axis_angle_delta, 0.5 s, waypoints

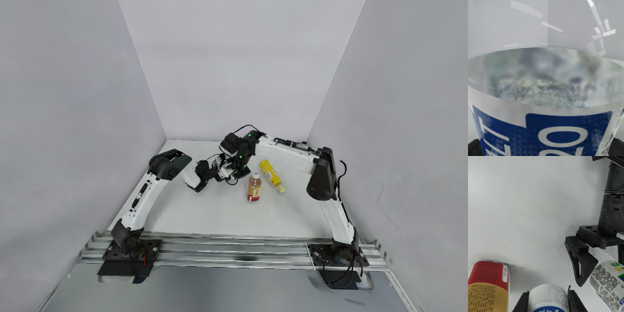R 284 11 153, 20 21 -96, 79 55 28, 28. L 441 32 63, 53 -85 0, -85 -53 1, 102. Camera -174 13 676, 75 0 -66, 2 -100 1

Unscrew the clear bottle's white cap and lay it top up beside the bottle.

right position: 2.6 1.2 -2.9; rotation: 0.01 -0.08 -1.00 14.9; gripper: 0.0
left position: -2.8 6.2 2.7; rotation: 0.00 -0.69 -0.72 0.5; gripper: 10.2
